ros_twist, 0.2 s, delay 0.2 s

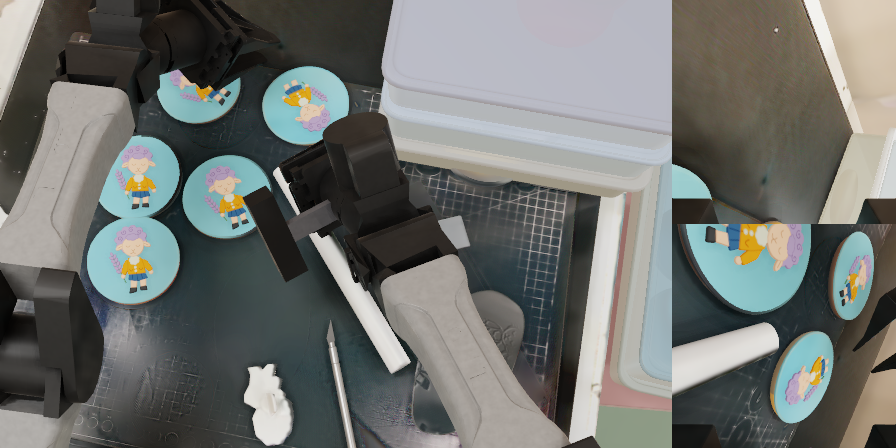R 558 64 55, 55 46 -70, 53 45 72, 30. L 645 181 49, 66 -41 -63, 46 -45 77, 28. Camera 216 16 893, 28 5 -96, 19 -98 0

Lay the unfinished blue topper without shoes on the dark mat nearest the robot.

right_twist: {linear: {x: 0.024, y: 0.019, z: -0.024}, angular: {x: -0.01, y: 0.02, z: 0.00}}
right_gripper: {position: 0.029}
left_twist: {linear: {x: -0.015, y: -0.006, z: -0.026}, angular: {x: 0.00, y: 0.00, z: 0.00}}
left_gripper: {position: 0.028}
